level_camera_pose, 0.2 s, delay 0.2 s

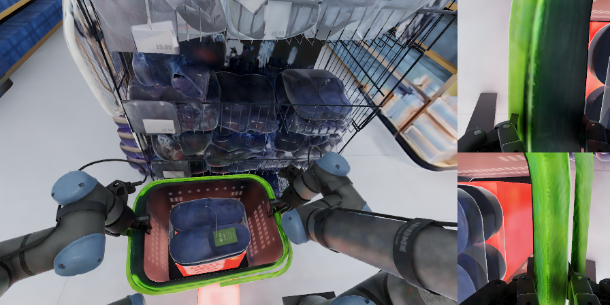R 207 720 307, -35 93 -7, 92 35 16, 27. L -240 704 225, 19 98 2, 97 -19 18, 51. Camera 1399, 5 77 63, 100 -7 0
R552680327465593493592535516027 L440676306519598502597481518051

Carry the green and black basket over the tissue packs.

R559680328465593494592536516015 L447675308519598503597481518038
